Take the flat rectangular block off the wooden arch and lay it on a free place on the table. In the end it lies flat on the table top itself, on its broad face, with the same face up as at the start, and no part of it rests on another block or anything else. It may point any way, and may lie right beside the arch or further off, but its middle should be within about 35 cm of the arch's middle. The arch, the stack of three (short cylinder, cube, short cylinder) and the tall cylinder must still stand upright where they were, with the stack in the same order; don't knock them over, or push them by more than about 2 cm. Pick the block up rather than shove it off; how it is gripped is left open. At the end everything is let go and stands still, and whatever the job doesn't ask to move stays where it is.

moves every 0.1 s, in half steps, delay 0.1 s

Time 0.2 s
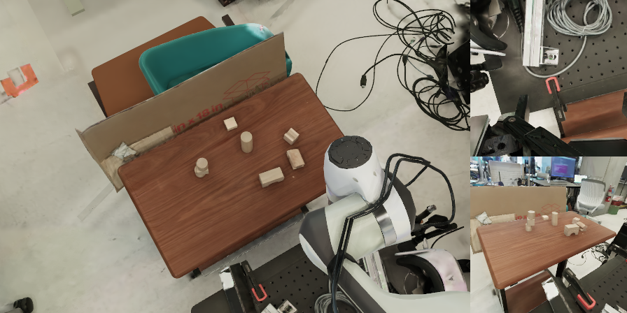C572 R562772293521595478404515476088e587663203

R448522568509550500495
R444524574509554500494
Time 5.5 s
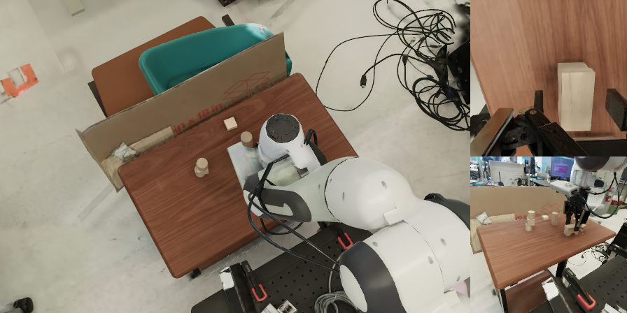C572 R524826341501600499466501594062e561677270

R498498501501500502460
R500500500500502500460
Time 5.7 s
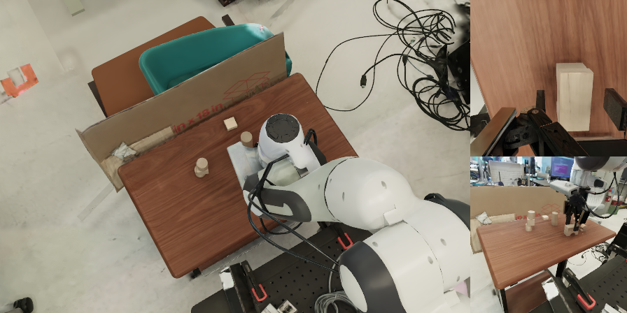C572 R523825342501600499466501594055e561677270

R501500497500502500460
R501500497500500500460
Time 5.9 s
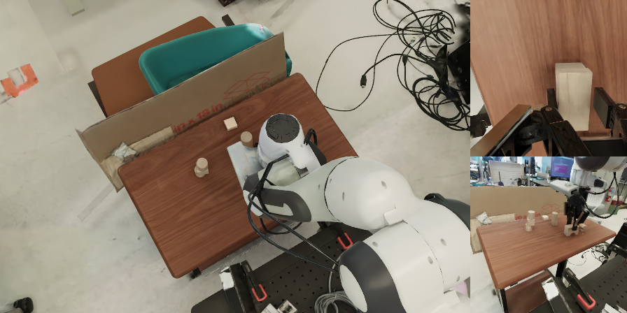C572 R523825342500600500467501594032e561677270

R501500497500500500469
R501500497500500500472
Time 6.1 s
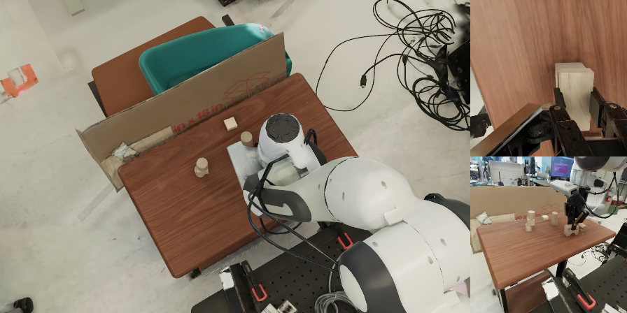C572 R523825342500600500467501594028e561677270

R501500497500500500472
R501500497500500500472
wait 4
R501486497
R500472496
R493452488
R489432479
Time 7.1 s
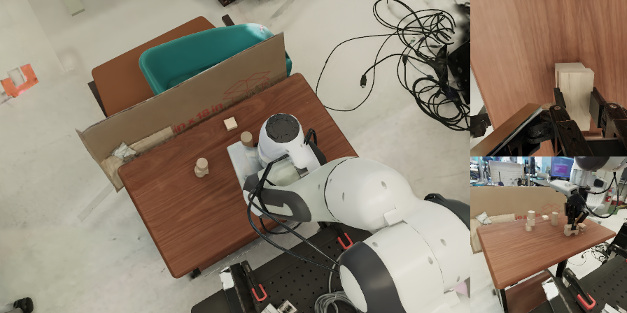C572 R523824342500600500466500594028e561676269

R492438477
R498450474
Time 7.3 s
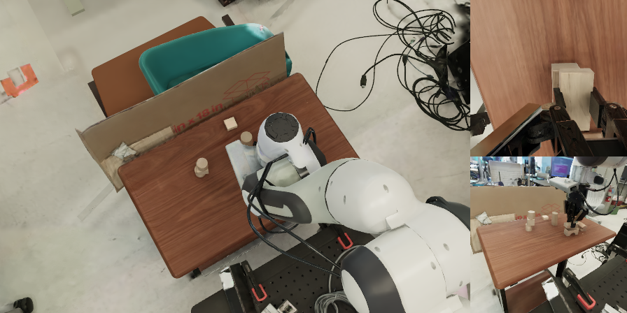C572 R522821342500600501466499594028e562675267

R501468477
R505480479
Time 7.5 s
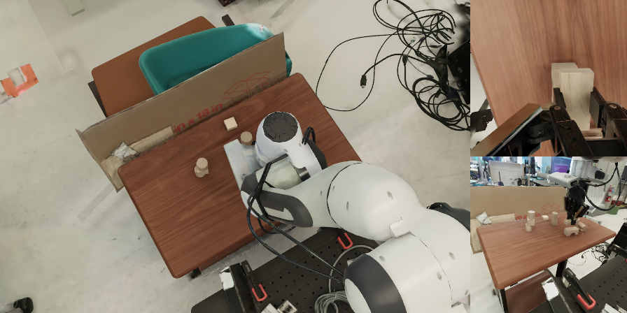C572 R522819341500600502466499594028e562674265

R504486482
R503488485
